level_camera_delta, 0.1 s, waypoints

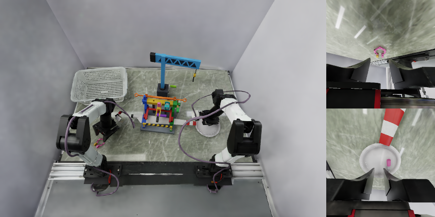R 294 879 419, -29 96 -4, -19 -2 98, 29. L -339 901 331, -19 96 -22, 77 1 -63, 62. Camera 952, 2 86 50, 100 -2 0

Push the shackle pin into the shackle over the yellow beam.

R500501528507497482501 L497502497498500500501
